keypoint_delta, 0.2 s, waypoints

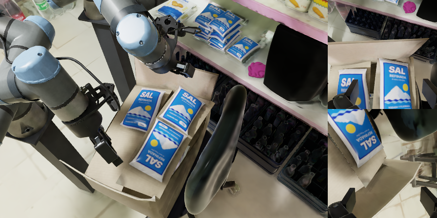R -191 677 304, 30 93 -20, 48 -33 -82, 87. L -34 669 559, 19 89 42, 91 0 -42, 87. Camera 1222, -8 84 53, 100 9 0

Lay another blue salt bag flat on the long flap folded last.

done
